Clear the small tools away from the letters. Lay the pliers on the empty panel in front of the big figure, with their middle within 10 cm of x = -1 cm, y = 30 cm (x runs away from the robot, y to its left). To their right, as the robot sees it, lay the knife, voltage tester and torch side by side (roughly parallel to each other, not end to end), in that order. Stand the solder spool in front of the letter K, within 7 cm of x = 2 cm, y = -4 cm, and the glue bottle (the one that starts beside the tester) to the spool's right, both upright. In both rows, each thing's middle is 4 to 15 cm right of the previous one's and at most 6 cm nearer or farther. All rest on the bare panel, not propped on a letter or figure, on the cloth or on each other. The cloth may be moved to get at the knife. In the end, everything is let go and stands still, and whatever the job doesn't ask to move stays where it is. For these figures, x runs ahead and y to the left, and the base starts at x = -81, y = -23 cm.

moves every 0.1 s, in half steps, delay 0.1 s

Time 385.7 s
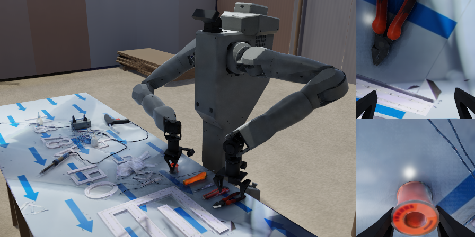C520 R493711654499600500470500405046e451647753 L552694565500600500585500447090e646589584 E500554

R502502497498498499522
R502502497498498499522
R502502497500498500521
R503498499500498500505
R501494496
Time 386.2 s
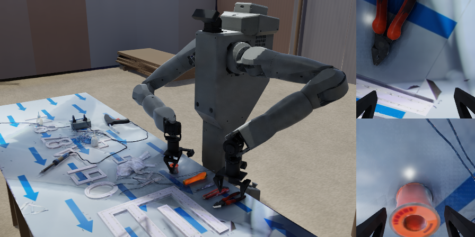C520 R493712654500600500470500405066e451648753 L552694565500600500585500447090e646589584 E500554

R501496498
hold
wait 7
R500474500
R500450500
R487428508500502500500
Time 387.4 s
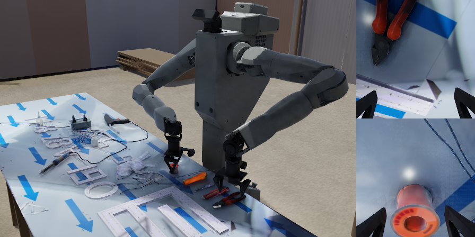C520 R494710654500600500472500404066e451647753 L552694565500600500585500447090e646589584 E500554

R471416512
R448442525499508502500
R430478541501512503500
R426498547502514501500
R432500553503512499500
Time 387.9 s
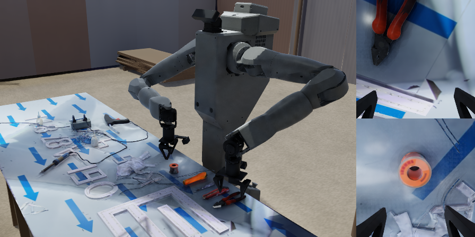C520 R485697657499600498468498405066e445640758 L552694565500600500585500447090e646589584 E500554

R437496552501510498500e482470565
R436492547500510500500e481466562
R431490548501510503500
R428488544499510502500
R433488544500510500500
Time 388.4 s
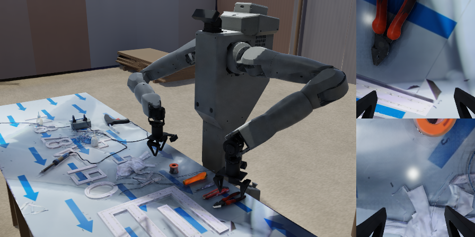C520 R471697669500600500461500408066e442635773 L552694565500600500585500447090e646589584 E500554

R432490546500510500500
R435492548500510500500
R435490548502510501500
R432490549502510501500
R433490547500510500500
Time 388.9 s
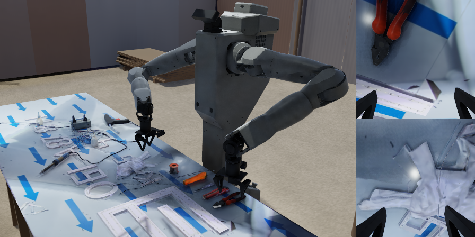C520 R456695679500600500454500411066e441630786 L552694565500600500585500447090e646589584 E500554

R432490546500512500500
R429490549502512501500
R434492550502510501500
R435490548500510500500
R433490547500512500500
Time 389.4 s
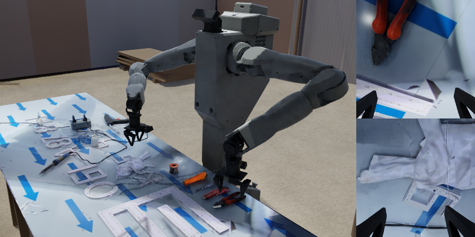C520 R441692689500600500448500415066e441625797 L552694565500600500585500447090e646589584 E500554

R432492549500512500500
R435492548502510501500
R434492550502510501500
R433490547500512500500
R433488547500512500500
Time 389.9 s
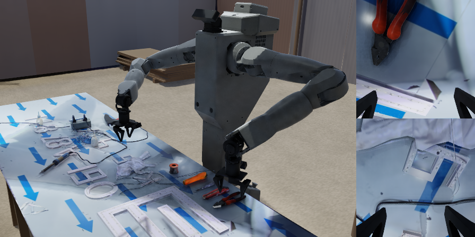C520 R426691699500600500442500419066e442621805 L552694565500600500585500447090e646589584 E500554

R432488549500510500500
R435490548500510500500
R433488547500512500500
R433490547502512501500
R433490547502510501500
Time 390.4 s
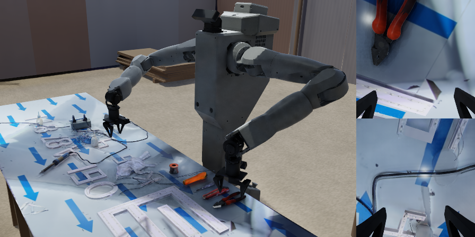C520 R411689710501600500435501424066e443617811 L552694565500600500585500447090e646589584 E500554

R434488546499510502500
R432488546499510502500
R431490548499510502500
R433492547500510500500
R435494544500510500500
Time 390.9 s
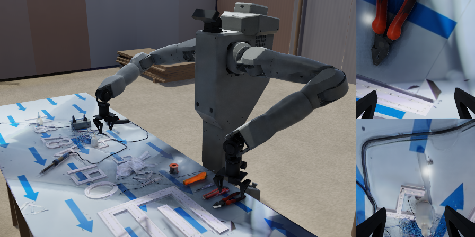C520 R396689720501600500430500429066e444614815 L552694565500600500585500447090e646589584 E500554

R440494540500508500500
R452496533500506500500
R461496527
R471496519499504502500
R475494517
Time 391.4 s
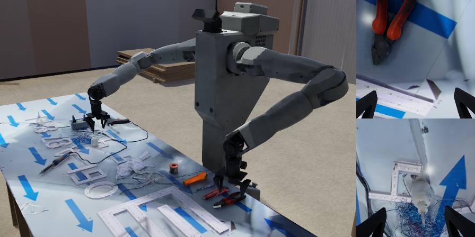C520 R384689728501600500427501432066e444613815 L552694565500600500585500447090e646589584 E500554

R478494515
R481496514500504500500
R482496512
R483494511
R483494511
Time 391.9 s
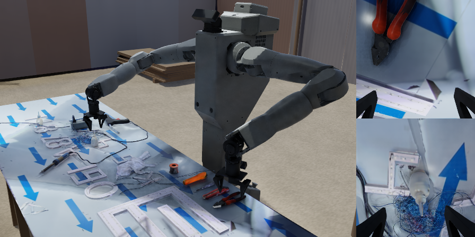C520 R380689731501600501426501433066e444613815 L552694565500600500585500447090e646589584 E500554

R483494508
R488494507
R493494503
R497494501
R497494501
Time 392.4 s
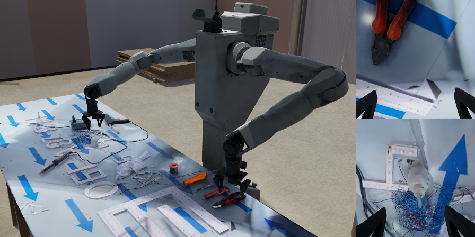C520 R378689733501600501425501433066e444613815 L552694565500600500585500447090e646589584 E500554

R497494501
R497494501
R498496499
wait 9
R496516499
R489534498
R492552502
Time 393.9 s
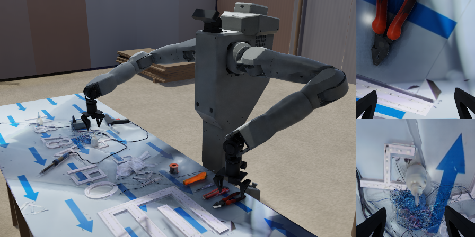C520 R376690733499600500425499434066e444613815 L552694565500600500585500447090e646589584 E500554

R501560496
R509568497
R509568501
R505550503
R503536502
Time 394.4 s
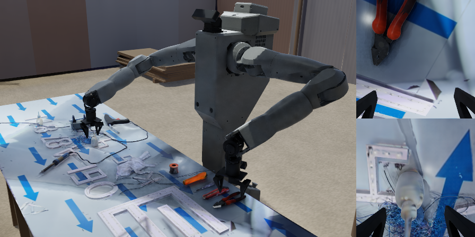C520 R375702732499600499425499434066e444618812 L552694565500600500585500447090e646589584 E500554

R502522501
R502516501
R503512502
R503508502
R503504502502500501460
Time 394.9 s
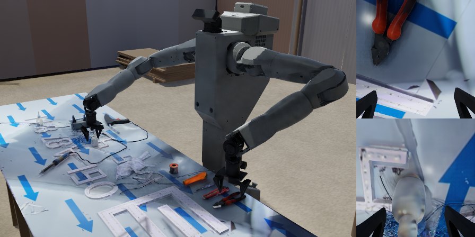C520 R375706732500600499424499434066e444619810 L552694565500600500585500447090e646589584 E500554

R503502502502500501460
R502502504503500499460
R502502504501500498464
R502502501500500500465
R502502501500500500466
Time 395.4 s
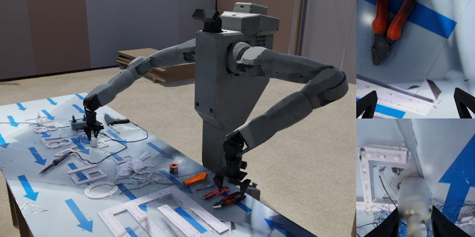C520 R375706732499600499425499434035e444619810 L552694565500600500585500447090e646589584 E500554

R503502502501500498466
R503482502
R502464501
R500440500
R495424497
R486440503
R483462501497504505490
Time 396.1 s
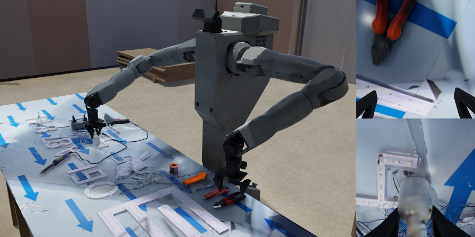C520 R378701732501600501426502433035e444618812 L552694565500600500585500447090e646589584 E500554

R493484500
R496488499
R498490496
R497490498
R498492499
R498494499
R498494499
R499496502
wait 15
R527496484500496500490
R553494470500494500490
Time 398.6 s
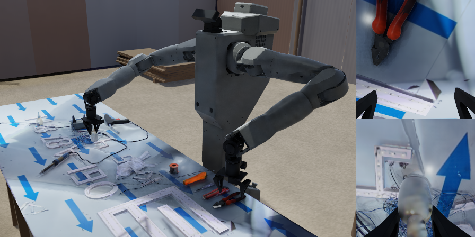C520 R376697732500600500425499434035e444616813 L552694565500600500585500447090e646589584 E500554

R554494468500492500490
R553498470500492500490
R557500471500492500490
R563498469500490500490
R565498466501488498490
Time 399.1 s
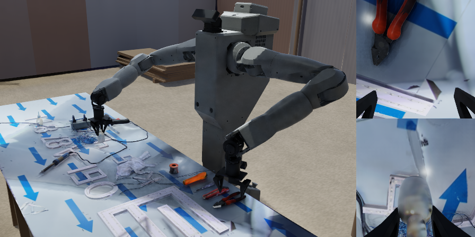C520 R390695723500600498429499430035e445616814 L552694565500600500585500447090e646589584 E500554

R565498466502488501490
R562498467502488501490
R566500464500488500490
R566500464500488500490
R563500465500488500490
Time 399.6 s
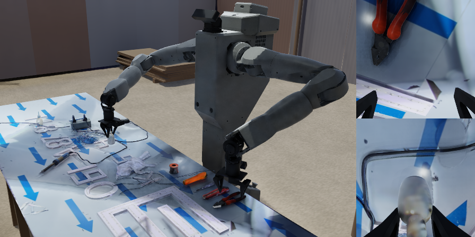C520 R405695716499600499435499424035e445617815 L552694565500600500585500447090e646589584 E500554

R567500460500486500490e502520487
R568500458500488500490e502524482
R571504461501488498490
R570500462500488500490
R567498460499486502490
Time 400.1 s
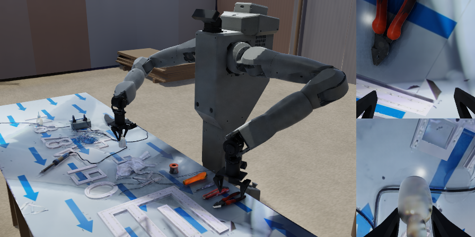C520 R421696709500600500443500418035e446621812 L552694565500600500585500447090e646589584 E500554

R565498459500486500490
R565498459500488500490
R568498458500488500490
R567496460498488499490
R567496460498488499490
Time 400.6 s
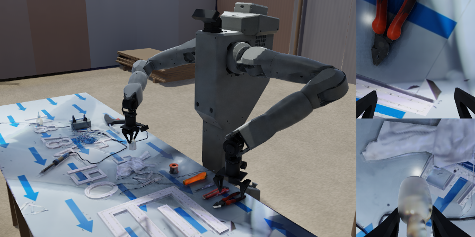C520 R437696700500600500451500413035e445624806 L552694565500600500585500447090e646589584 E500554

R567496460499486502490
R567498460500486500490
R569496457500486500490
R566494454499488502490
R563492455497488501490
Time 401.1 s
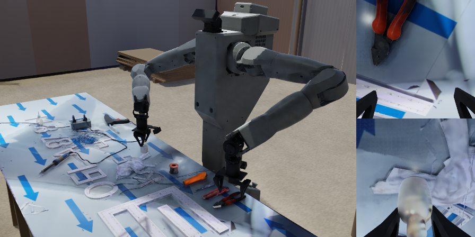C520 R453697692500600500460500408035e444629799 L552694565500600500585500447090e646589584 E500554

R566494457498488499490
R565494459499488502490
R565494459499486502490
R567492456499486502490
R566494454499488502490e489502436
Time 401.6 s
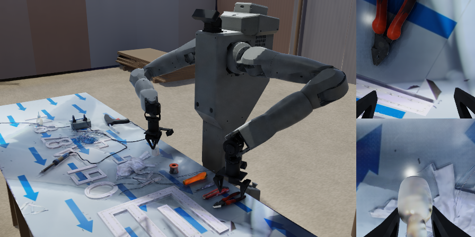C520 R469697683500600500469500405035e443634788 L552694565500600500585500447090e646589584 E500554

R566494454497488501490e489498436
R552504460497488501490
R539516466497490501490
R533524476500494500490
R525524483500496500490
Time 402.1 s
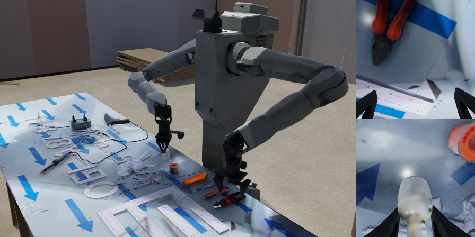C520 R481699675500600500478500403035e442636776 L552694565500600500585500447090e646589584 E500554

R516520487
R507520493
R501520498
R501516498
R502514497
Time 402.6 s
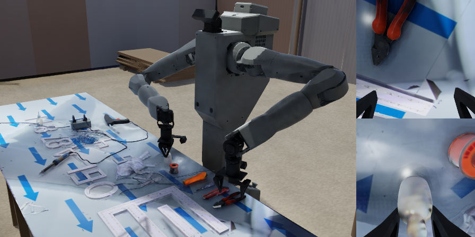C520 R484704674500600500478500402035e444639774 L552694565500600500585500447090e646589584 E500554

R503512495
R503510495
R502510497
R502508497
R501504496
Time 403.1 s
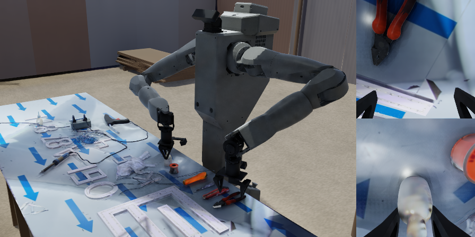C520 R484706674500600500478500403035e445640774 L552694565500600500585500447090e646589584 E500554

R501504496499498502522
R499504497499498502522e508508503
R501504498499498502520e508508503
R506502502501498498505
R501496498
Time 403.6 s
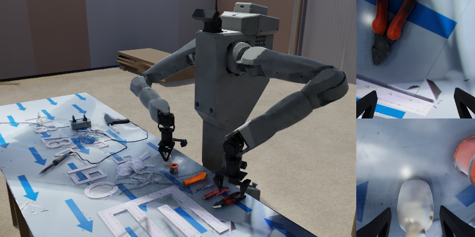C520 R485708674500600500479500402055e446641774 L552694565500600500585500447090e646589584 E500554

R498494496
R497494498
R498496499
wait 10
R500474500
R500452500
R498418496
R495398497
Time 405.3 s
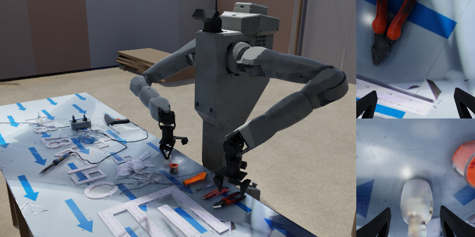C520 R486703674500600501481501402056e445640773 L552694565500600500585500447090e646589584 E500554

R491396506497502501534
R484402513497502501534
R473436537499502502521e468432534
R463464552e472432553
R448480564
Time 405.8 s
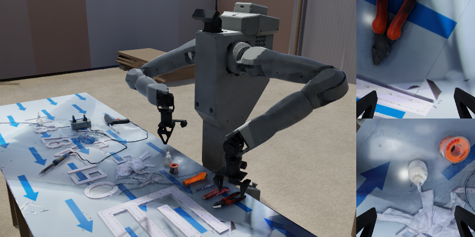C520 R484682676501600499481499402089e439629776 L552694565500600500585500447090e646589584 E500554

R446486568
R456494567
R476496544
R480496535e499468538
R480496535e499468538
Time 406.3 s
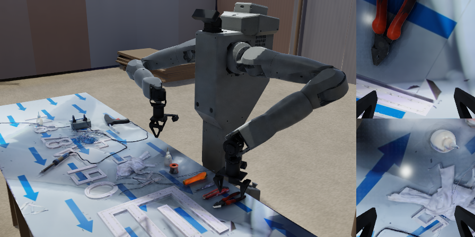C520 R473680690499600499479499402089e437620792 L552694565500600500585500447090e646589584 E500554

R477492535
R475492527
R483496522
R488496518
R491494518
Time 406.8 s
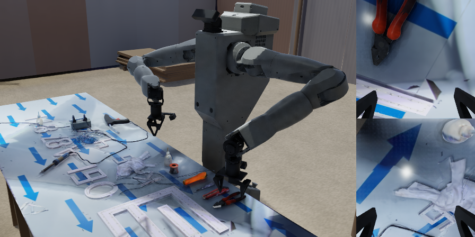C520 R470681696500600500480500402089e438616799 L552694565500600500585500447090e646589584 E500554

R492496516
R490496515
R491496513
R491496513
R495496508
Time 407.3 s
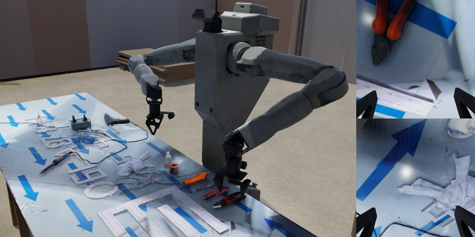C520 R468680699500600500480500402089e439615803 L552694565500600500585500447090e646589584 E500554

R498496506
R502496501
hold
hold
hold
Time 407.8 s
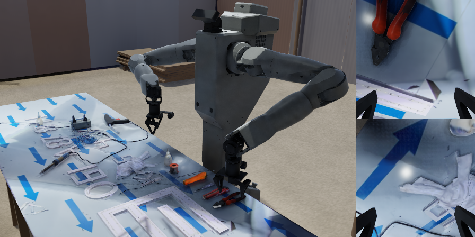C520 R467680700500600500480500402089e439615804 L552694565500600500585500447090e646589584 E500554

hold
hold
hold
hold
hold
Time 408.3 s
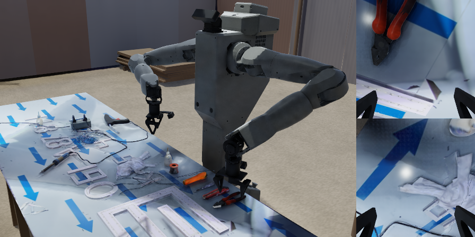C520 R468680700500600500480500402089e439614804 L552694565500600500585500447090e646589584 E500554

hold
hold
hold
hold
hold
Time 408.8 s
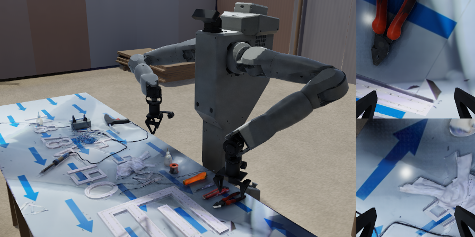C520 R468680700500600500480500402089e439614804 L552694565500600500585500447090e646589584 E500554

hold
hold
hold
hold
hold
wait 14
done
